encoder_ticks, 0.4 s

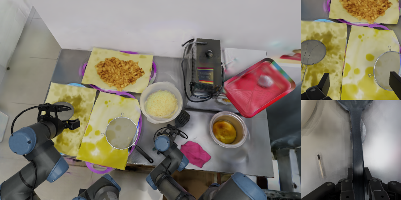R joints -42 -98 -139 -30 72 78, 416 -132 26, 27 -16 -95, -52 -85 0, 19. L joints -45 -54 -111 -84 70 40, 379 348 426, 48 0 -88, 2 -100 1, 88. Camera 164 -45 1307, 37 4 -93, 10 -100 0
1571,936,467,1708,2870,2937,19,1540,1430,788,1097,2844,2499,88

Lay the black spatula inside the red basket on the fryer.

1574,951,470,1687,2869,2941,0,1540,1430,788,1097,2844,2499,88
